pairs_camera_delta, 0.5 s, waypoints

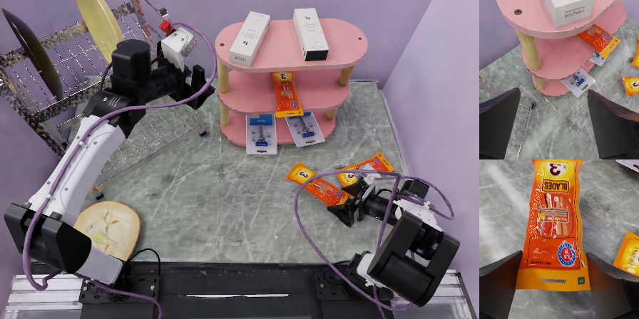R 279 111 960, -74 -32 59, 63 -65 43, 73. L -96 -187 798, 66 -45 60, 73 59 -35, 79. Camera 958, 1 -52 -85

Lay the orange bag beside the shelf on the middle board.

R: position x=+23 y=-132 z=-107 rotation rx=+10.1 ry=+3.6 rz=+22.9 grip=-40 | L: position x=+0 y=+0 z=+0 grip=+1
